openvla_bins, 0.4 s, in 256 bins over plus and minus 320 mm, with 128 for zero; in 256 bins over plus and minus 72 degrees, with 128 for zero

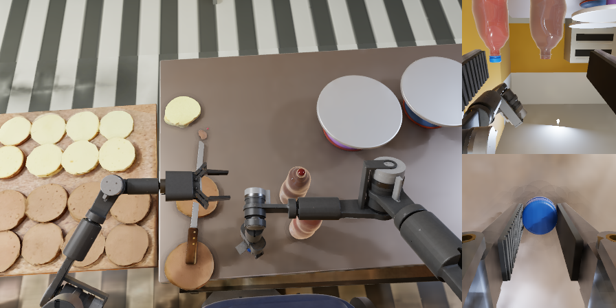R 69 318 1260, 2 41 91, -55 -76 35, 26. L -7 95 1136, 98 0 18, -7 -91 40, 73. Camera 1326, -1 -41 -91

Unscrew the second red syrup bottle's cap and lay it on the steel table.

128 129 131 128 128 128 0 128 128 128 128 128 128 255
